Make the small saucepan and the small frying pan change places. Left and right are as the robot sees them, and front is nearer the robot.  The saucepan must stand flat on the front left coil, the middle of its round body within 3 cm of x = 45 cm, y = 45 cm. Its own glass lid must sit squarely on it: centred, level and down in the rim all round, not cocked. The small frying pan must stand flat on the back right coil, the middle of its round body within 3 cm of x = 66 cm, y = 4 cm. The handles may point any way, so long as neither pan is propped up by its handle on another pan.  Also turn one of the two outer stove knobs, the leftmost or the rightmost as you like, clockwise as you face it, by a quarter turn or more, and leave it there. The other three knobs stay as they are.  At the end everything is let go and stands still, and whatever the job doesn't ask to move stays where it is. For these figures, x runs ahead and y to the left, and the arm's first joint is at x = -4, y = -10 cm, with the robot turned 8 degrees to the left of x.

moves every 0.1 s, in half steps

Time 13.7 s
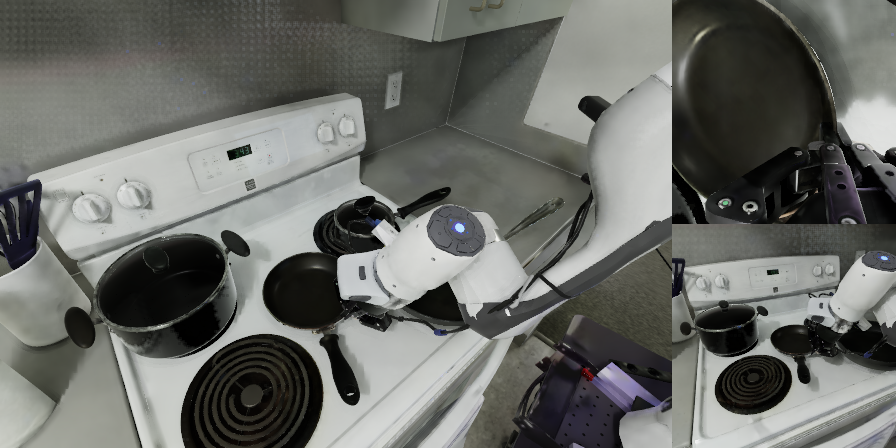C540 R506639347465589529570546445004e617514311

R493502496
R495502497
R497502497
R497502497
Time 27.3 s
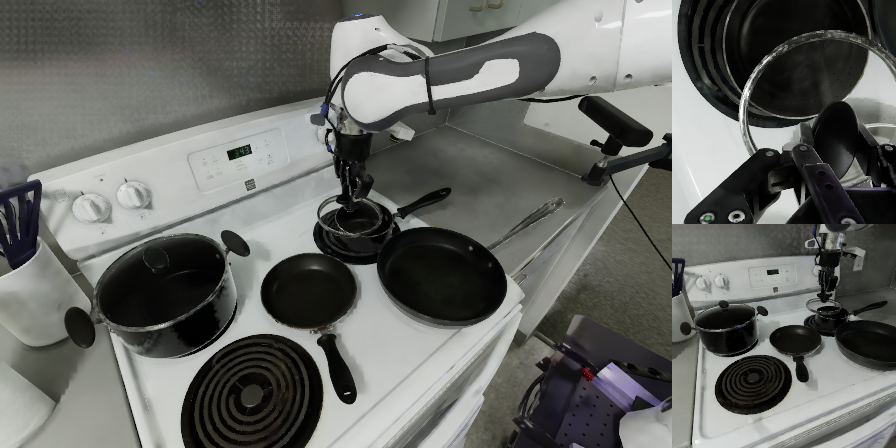C540 R509607396499600500539501408035e607525327

R480500443499530498490
R474500435499534498490
R468500427499538498490
R476500442498530499490
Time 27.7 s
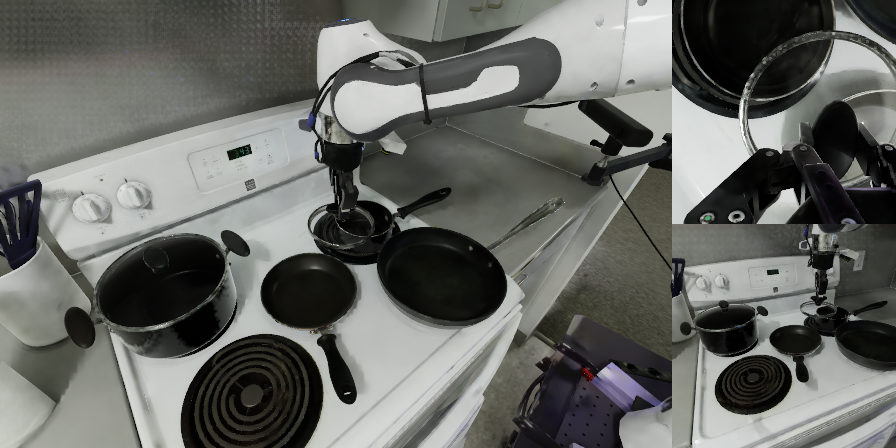C540 R504608388500600500522500402035e605525325

R470502432500534500490
R466502427500540500490
R474502443500532500490
R466502435500534500490
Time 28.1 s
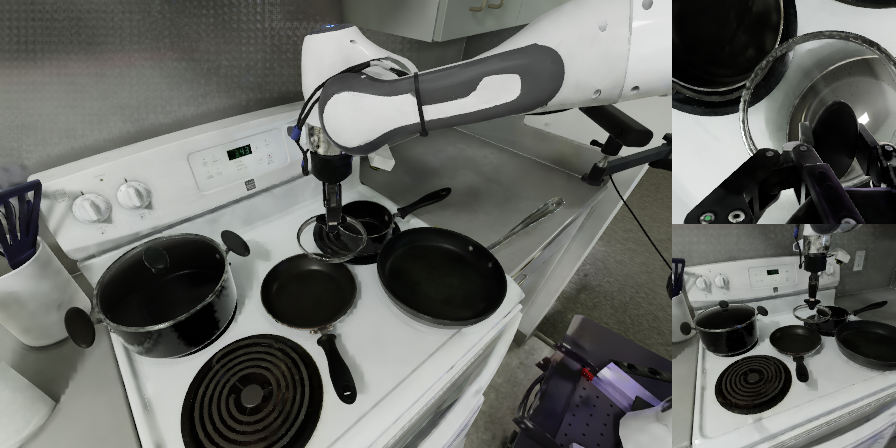C540 R499608379500600500504500400035e604525322

R462504432500538500490
R471504447500530500490
R462508440500534500490
R457512435502538501490
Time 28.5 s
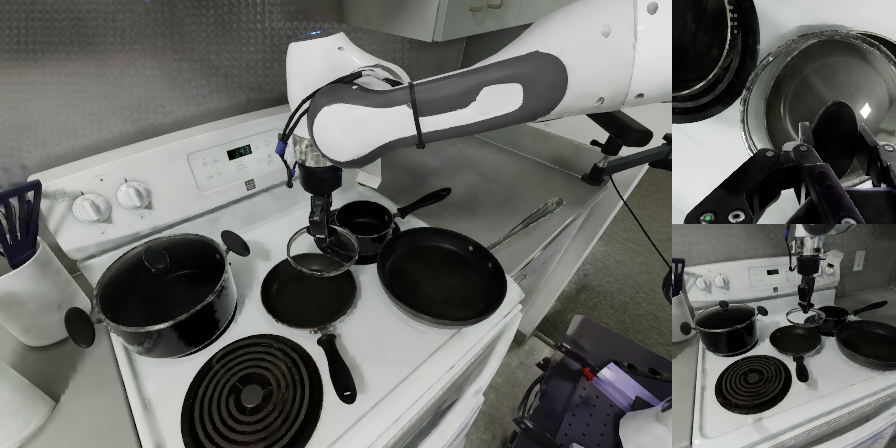C540 R495609370501600499487499401035e602526320

R463510451502532501490
R465530453502528501490
R467552460502528501490
R476548473502522501490
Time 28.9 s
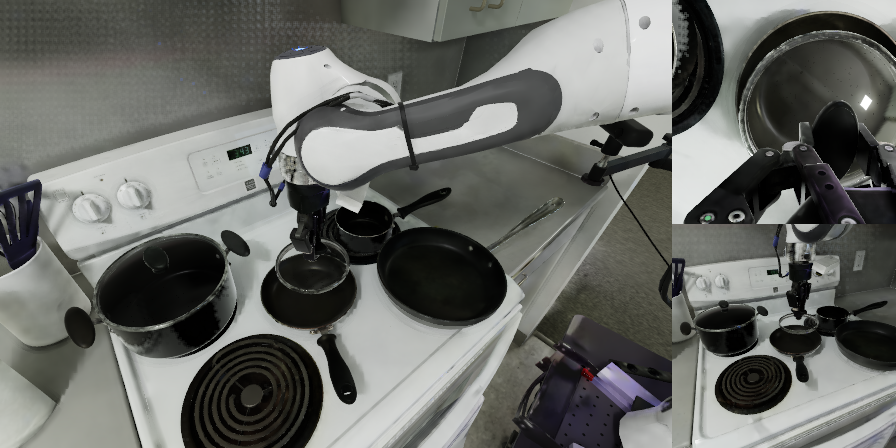C540 R490613363500600499472499404035e599527318

R484566483502516501490
R494570492502510501490
R499560496502506501490
R503556497
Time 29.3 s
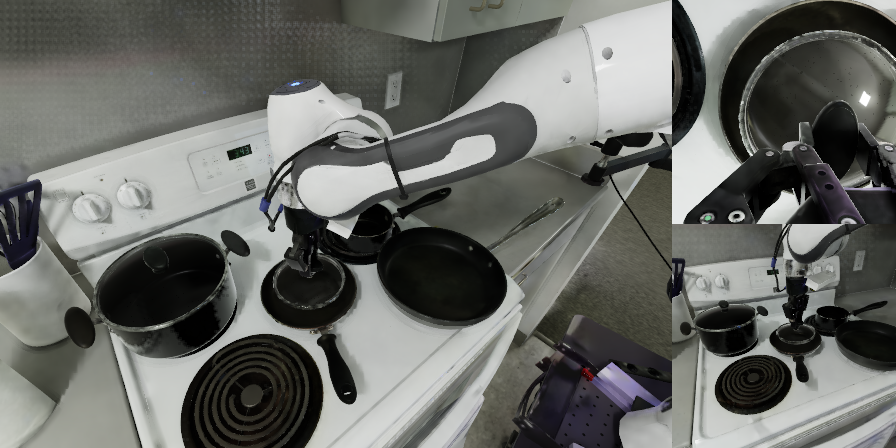C540 R488622362500600499467500406035e597529318

R502546494
R502540494502502501490
R502534494
R502528494
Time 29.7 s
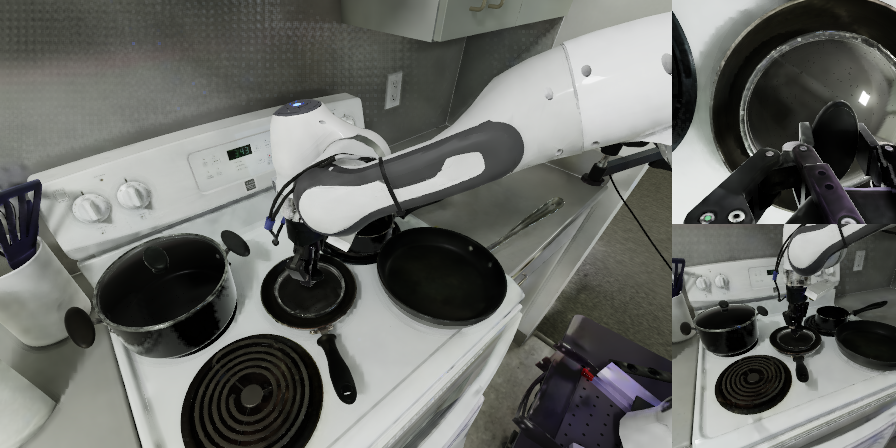C540 R488629362500600499465499406035e596531319

R502518494
R502514494
R502514494
R502516494
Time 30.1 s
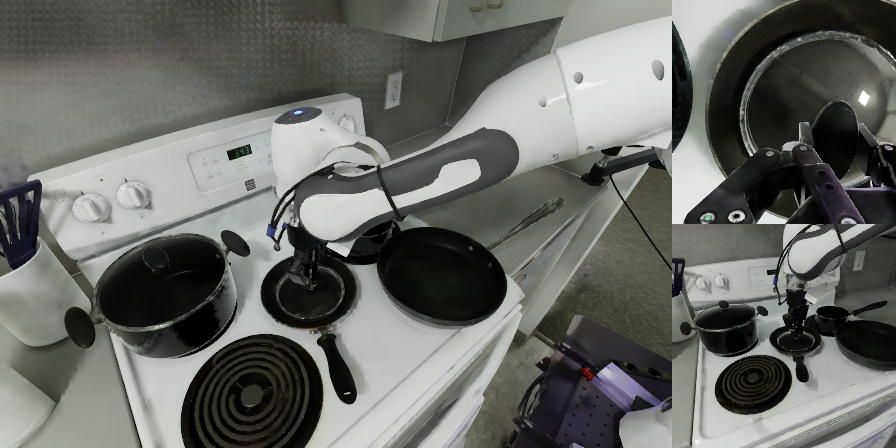C540 R488632362500600499465499406035e595531319

R502520494
R502518494
R502512494
R501506496
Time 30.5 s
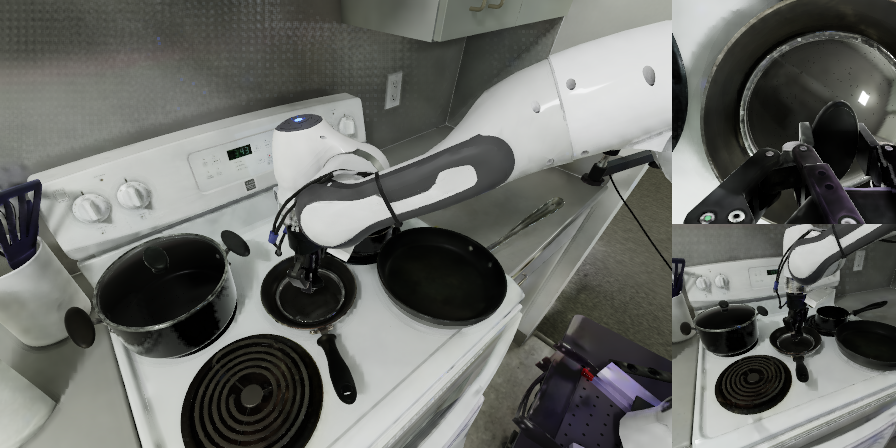C540 R488634362500600499465499406035e595532319

R501502496
R501502496
R502502494
R503502495
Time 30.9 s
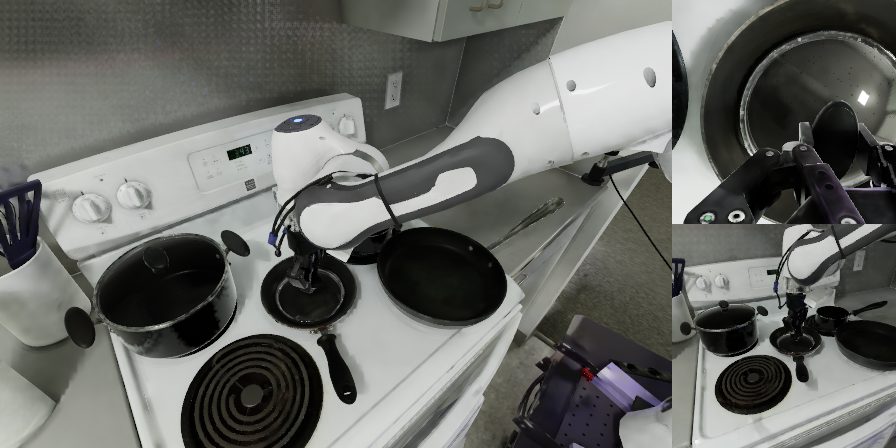C540 R488634362500600500465500406035e594532319

R503502495
R505502495
R505502495
R505502495
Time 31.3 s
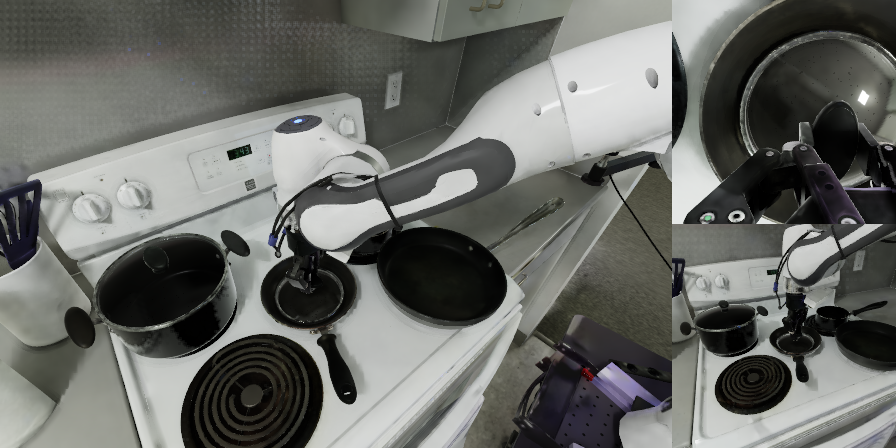C540 R488634361500600500465500406035e594532318

R505502497
R505502497
hold
hold
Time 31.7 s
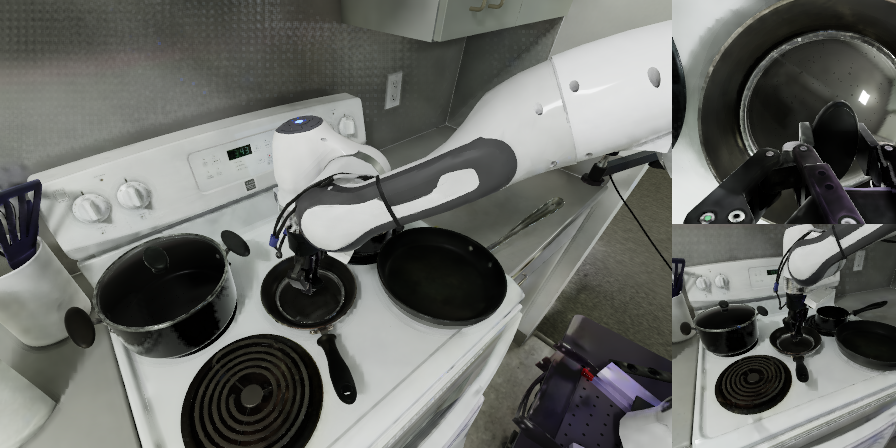C540 R488634361500600500465500406035e595531318

R502502501498502499525
R502502501498502499525
R502502501500502500525
R498498501500500500518
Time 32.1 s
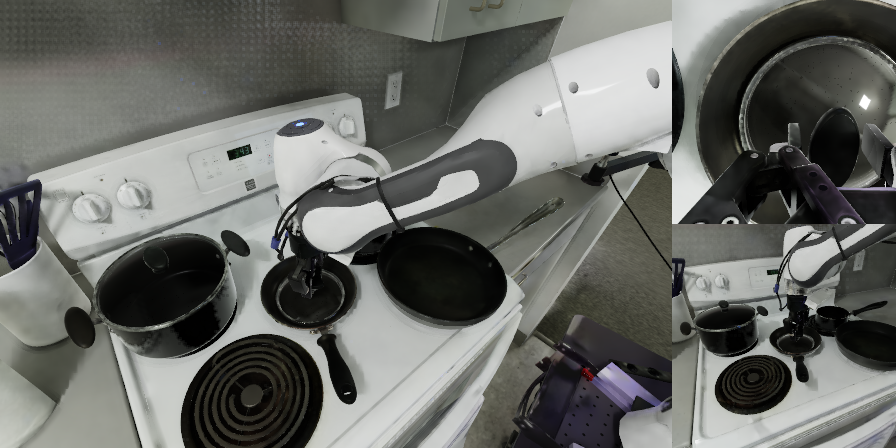C540 R489635361501600500465500406055e595531318

R495494503500500500509
R493492504
R493492504
R493492504
R495494503
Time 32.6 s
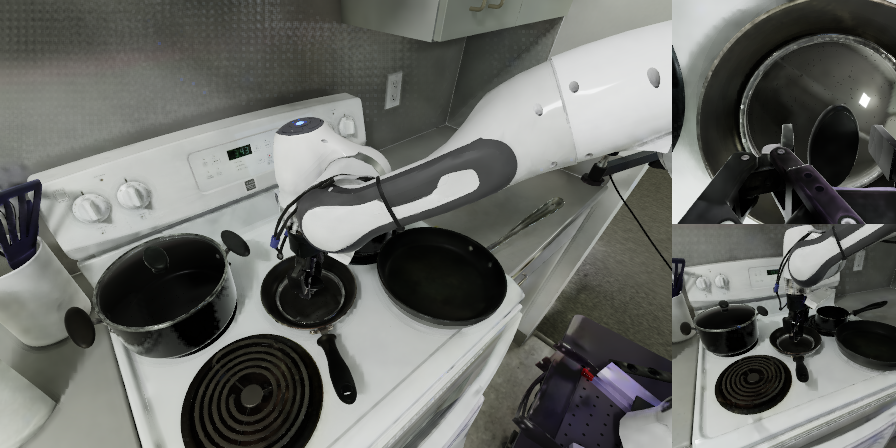C540 R489635361500600500465500406059e595531318

R497496503
hold
hold
R502470501
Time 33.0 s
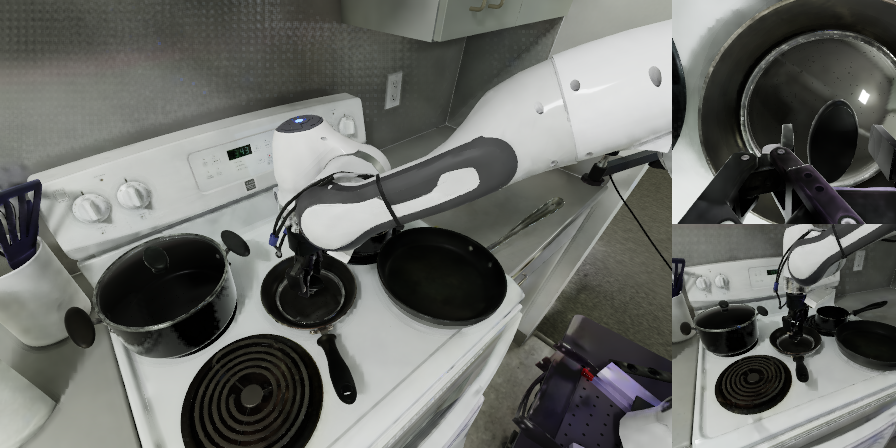C540 R488634361500600500465500406059e595531318

R502436501
R515404523500502500482
R528380543500504500482
R547406564500506500485
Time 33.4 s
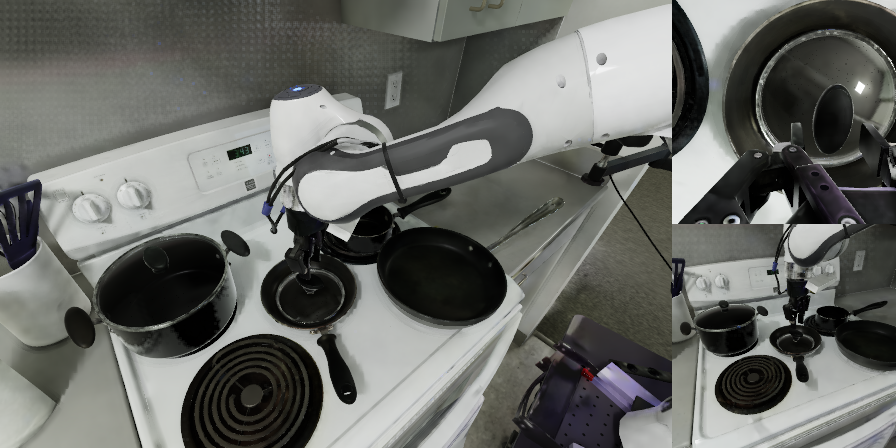C540 R489624363500600500464500407047e597529318

R556442577500506500495
R561476582
R547500558498500499500
R545508555498500499500
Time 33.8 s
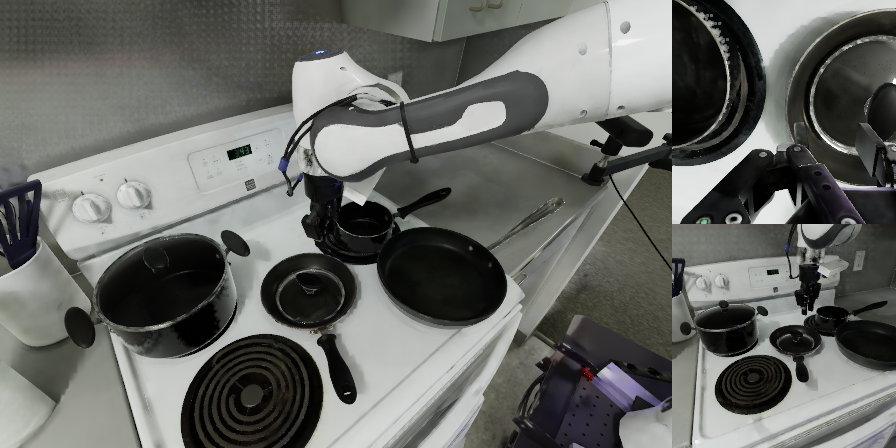C540 R497615377500600501459501409042e601527321

R548508554498500501500
R554508562498500501500
R547506550
R550504555498500501500
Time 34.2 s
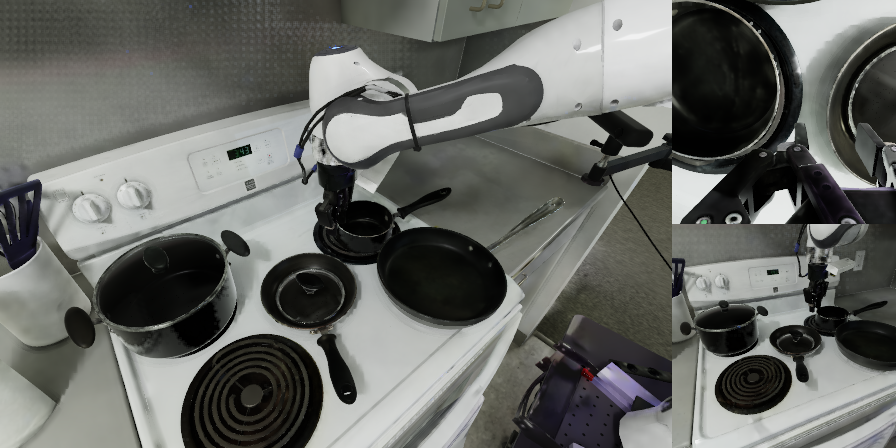C540 R503616387501600500456501410042e603527324

R551502557498500501500
R555502564498502501500
R545502549
R546502552497500503500
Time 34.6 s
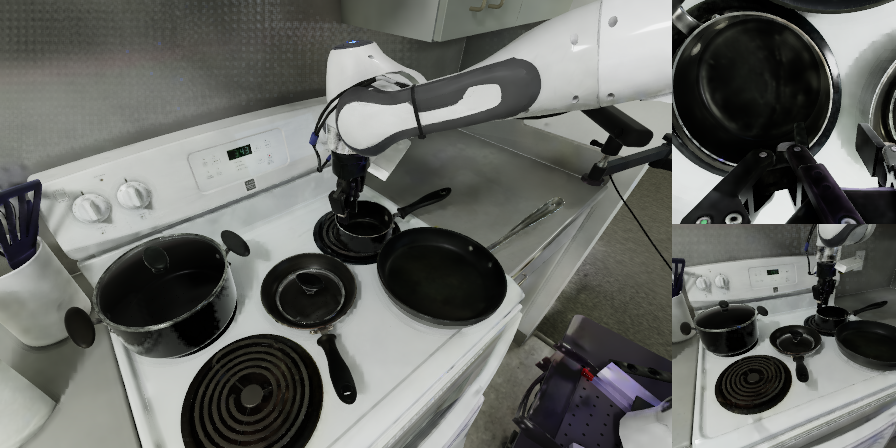C540 R509616396501600500454501411042e604527326

R548502554498500501500
R551502563498500501500
R542502551
R543502557498500501500
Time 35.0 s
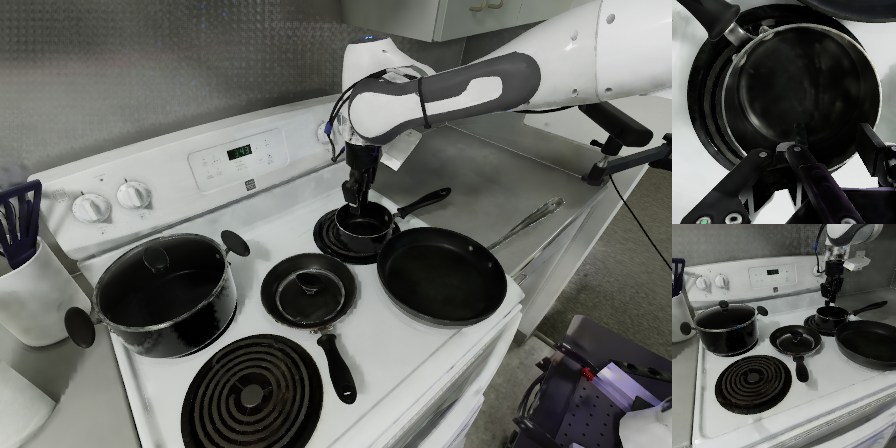C540 R516616405501600500451500413042e606527329

R540502558498500501500
R538502560498500501500
R534502559
R525506552498500501500
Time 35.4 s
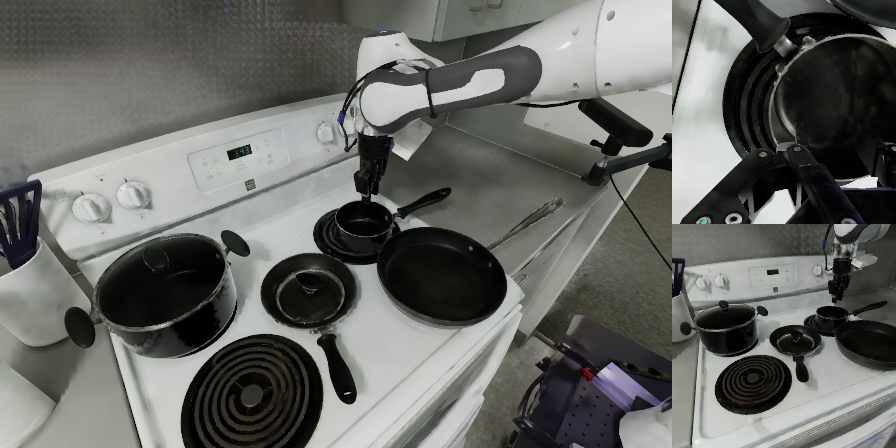C540 R524615414501600500449500414042e608527331

R517508544
R511508536
R507508529
R504508526
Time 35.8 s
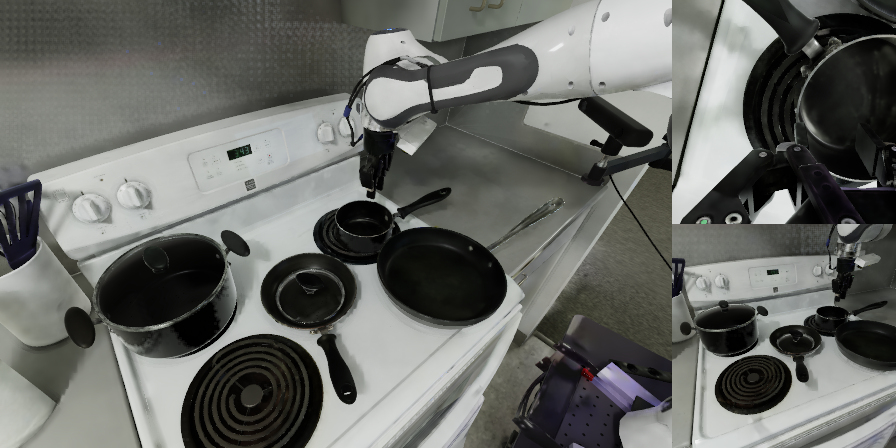C540 R527615419501600500448500415042e608528333

R504506524499496502500
R505506522
R506506522
R505506520
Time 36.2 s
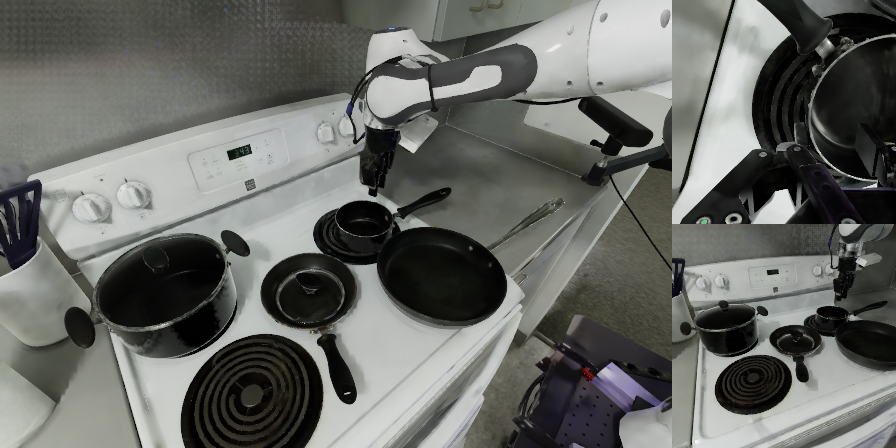C540 R528615421501600500447500415042e608529334

R502508517
R497508512
R495508509
R494508507
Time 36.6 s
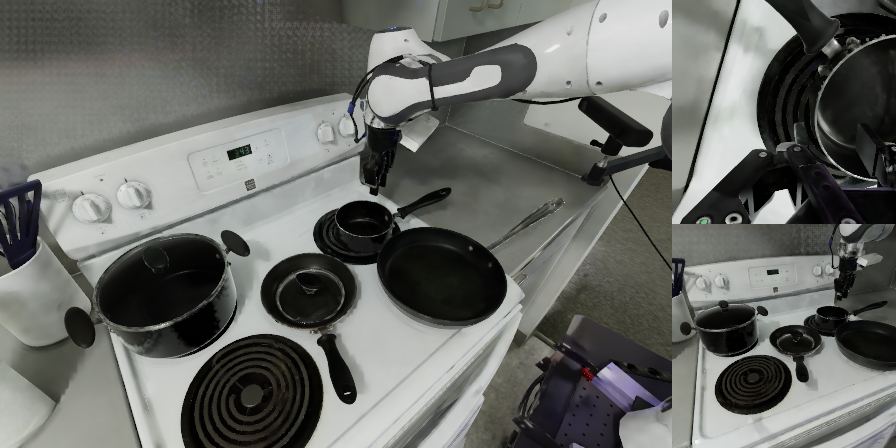C540 R528615422500600500447500415042e609529335

R494506507
R496506507
R498504506
R499502504
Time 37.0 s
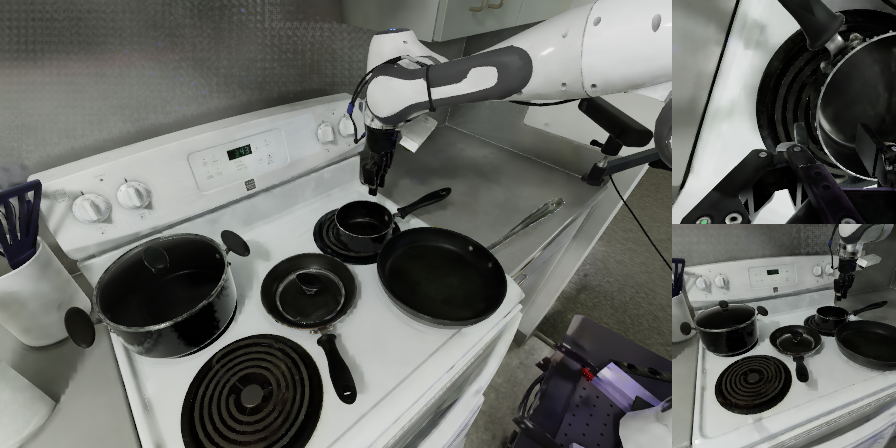C540 R528616423500600499449499414042e608530335

hold
hold
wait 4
R504526499500504500500
R506546500
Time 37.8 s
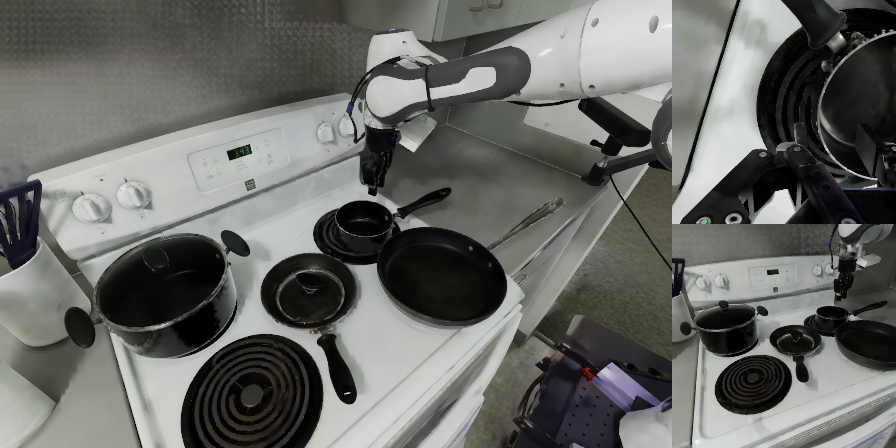C540 R528617423500600499449499414042e608530336

R506548500
R506556502
R504552501
R504548499
